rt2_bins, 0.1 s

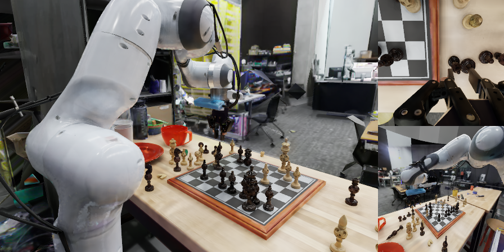R 638 251 92, -1 2 -100, 0 100 2, 28. Camera -104 -389 395, 64 72 -25, 75 -67 -1

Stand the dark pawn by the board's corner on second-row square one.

0 128 128 128 128 128 128 168
